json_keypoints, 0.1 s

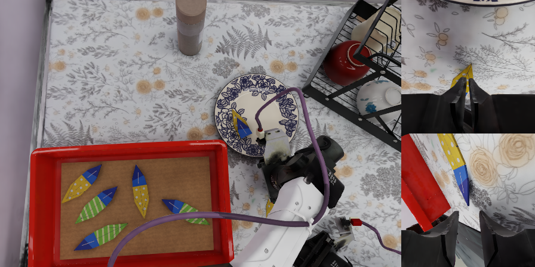R 116 -24 27, 47 59 -65, -40 -51 -76, 30. L 248 -3 27, -1 1 -100, 28 -96 -1, 5. Camera 294 213 723, 13 -5 -99, 2 -100 5
{"right": {"points": [58.7, -94.7, 104.8, 125.5, -10.9, 45.5, 105.6, -36.2, 7.8]}, "left": {"points": [248.9, -4.4, 147.4, 251.6, -15.0, 27.2, 244.6, 8.8, 27.6]}}

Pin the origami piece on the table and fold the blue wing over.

{"right": {"points": [59.8, -93.7, 104.3, 126.4, -10.1, 44.6, 106.7, -35.1, 7.6]}, "left": {"points": [249.3, -4.9, 142.3, 250.3, -15.1, 22.1, 243.8, 7.5, 22.4]}}
